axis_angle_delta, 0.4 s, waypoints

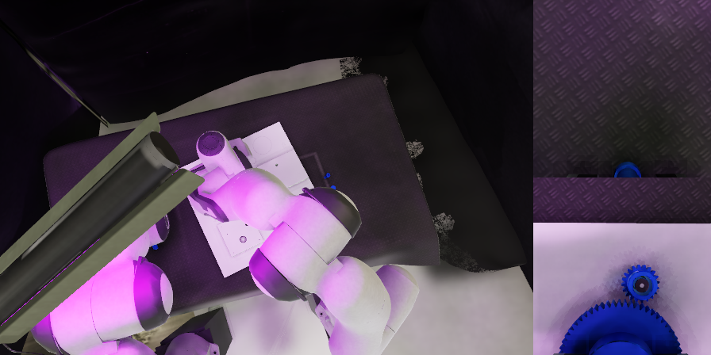R 509 -23 45, 0 0 -100, 13 -99 0, 33. L 461 211 19, 0 0 -100, 13 -99 0, 28. Camera 194 -61 1257, 20 -7 -98, -32 -95 0

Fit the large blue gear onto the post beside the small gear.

right position: 0.0 0.0 -0.6; rotation: -0.05 -0.39 0.92 1.0; gripper: 0.0
left position: 0.0 0.0 0.0; gripper: 2.8
